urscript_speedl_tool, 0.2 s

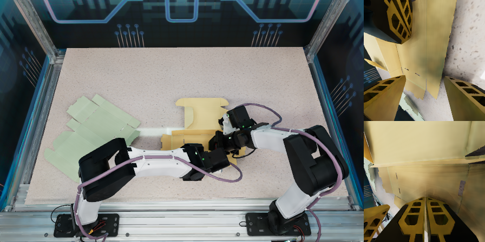R 112 937 430, -57 81 14, 82 58 0, 0. L 39 917 376, -1 85 53, -1 53 -85, 70. Camera 951, 0 86 50, 100 0 0

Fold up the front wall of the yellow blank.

speedl(in_tool([-0.003, -0.001, 0.003, 0.00, 0.00, 0.00]), a=5) # right
rq_move(255) # right
speedl(in_tool([-0.001, -0.003, 0.003, 0.00, 0.00, 0.00]), a=5) # left
rq_move(62) # left
